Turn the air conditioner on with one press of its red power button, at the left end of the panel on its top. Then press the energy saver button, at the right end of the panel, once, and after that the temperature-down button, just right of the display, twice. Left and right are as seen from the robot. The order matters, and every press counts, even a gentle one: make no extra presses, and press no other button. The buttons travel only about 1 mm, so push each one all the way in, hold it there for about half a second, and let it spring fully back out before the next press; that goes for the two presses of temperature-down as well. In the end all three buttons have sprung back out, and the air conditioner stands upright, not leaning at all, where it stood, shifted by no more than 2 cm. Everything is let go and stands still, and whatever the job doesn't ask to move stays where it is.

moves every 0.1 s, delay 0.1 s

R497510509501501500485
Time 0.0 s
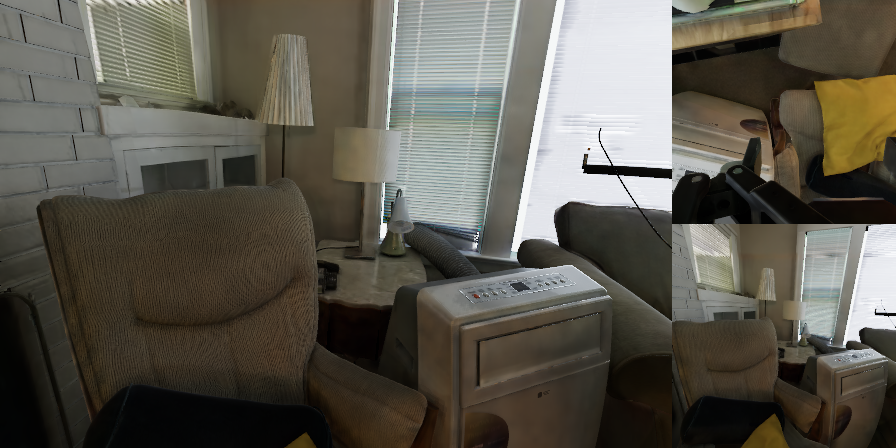C515 R601464340500598480421488440088e702409292

R494520517502502500485
R491530526504503500473
R491536533505504500483
R491538536505504500486
R494530530504503500493
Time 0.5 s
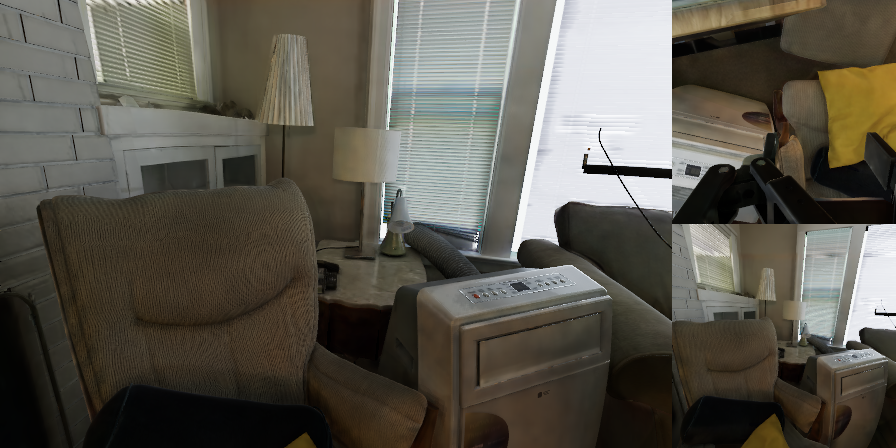C515 R597474347499599483419489442058e700408293

R494530530505503500485
R494530532505503500485
R493534535506503500488
R495529529505502500500
R495530529505502500486
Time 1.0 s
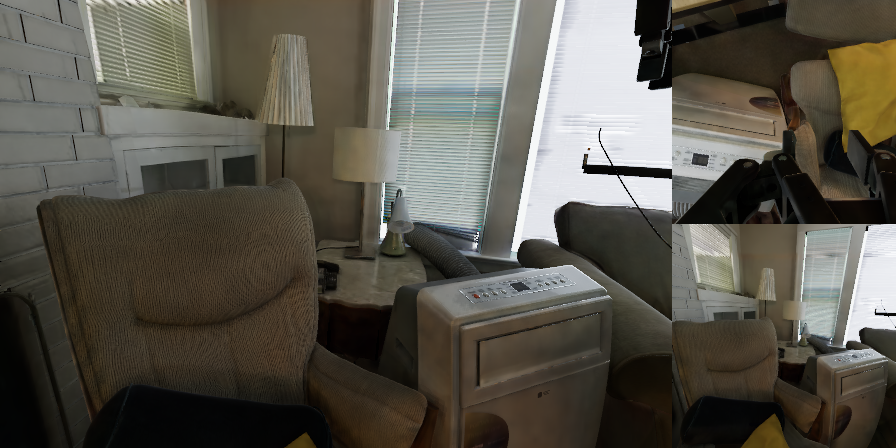C515 R594486356497599487416491446044e694405296

R494531531506502500485
R493535534506502500488
R495529528505501499500
R495531529505502499486
R494532530506502499486
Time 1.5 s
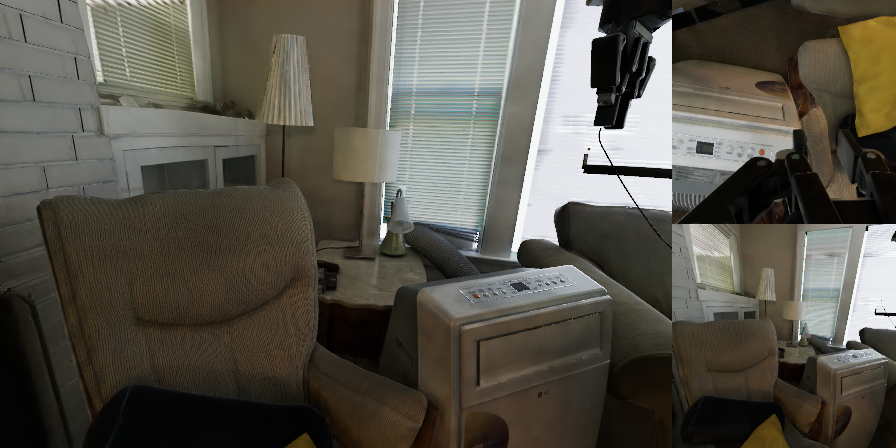C515 R591496365496600492414492449028e688403300

R493536533506502499488
R495530527505502499500
R495532527505503499485
R494533529505503499485
R493536531506504499488
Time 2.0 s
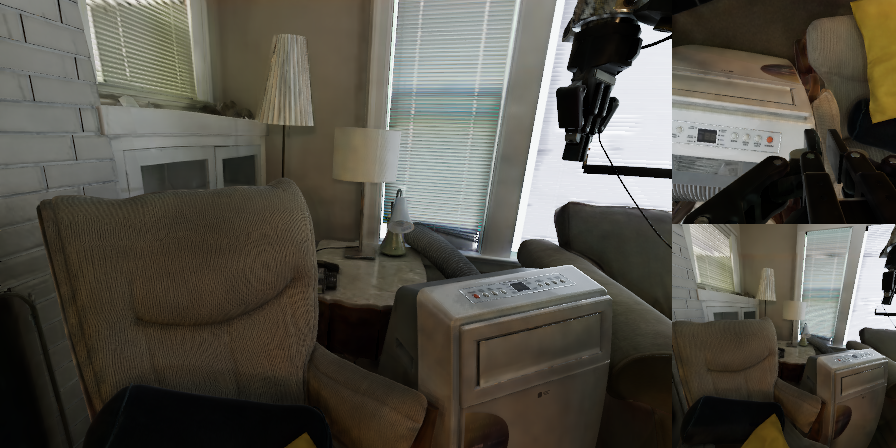C515 R588510375495600498413495451003e679401306

R494531526505504499500
R494533526505504499500
R493534527505504500500
R493537530505505500500
R495532525504504499500
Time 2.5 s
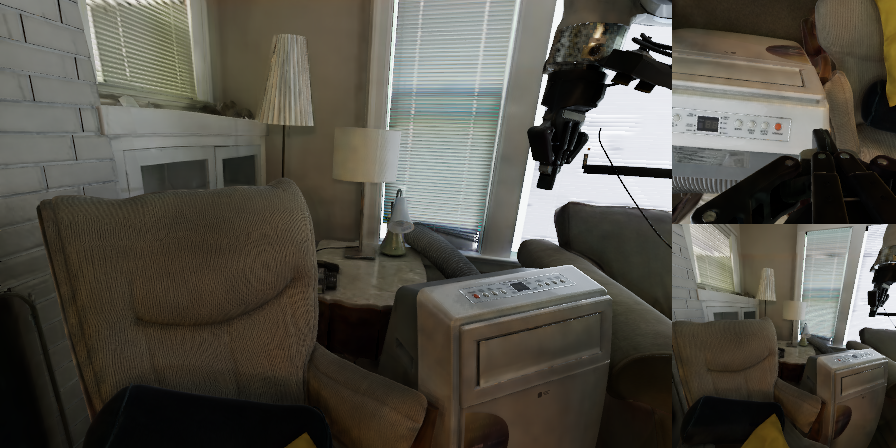C515 R586522384495600503411497455000e670400315

R494534525504504499500
R493535526505504500500
R491538528506504500500
R492532524504504500500
R491534524504504500500
